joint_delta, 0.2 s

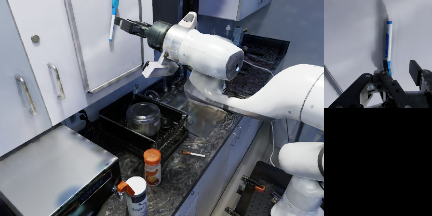R joints -61 -48 55 -125 -23 200 79, 609 195 702, 99 -3 13, -1 94 34, 37. Camera 139 688 873, 46 -68 -57, -82 -57 0

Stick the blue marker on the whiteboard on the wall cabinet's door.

R545473465456497487498499
